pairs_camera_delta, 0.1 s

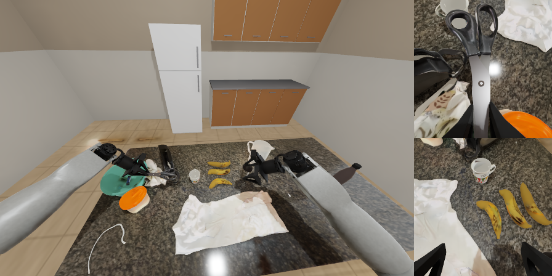R 195 166 578, -70 35 62, 34 -60 72, 81. L -323 190 621, 59 61 52, 3 63 -77, 17. Base. Camera 743, 1 -77 -64

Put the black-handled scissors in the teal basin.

R: position x=+31 y=+1 z=+1 rotation rx=+0.2 ry=+2.3 rz=+2.5 grip=+1 | L: position x=-29 y=+2 z=+3 rotation rx=-0.7 ry=-1.1 rz=+0.3 grip=-17 | base forward=+0 left=+0 turn_left=+0.0
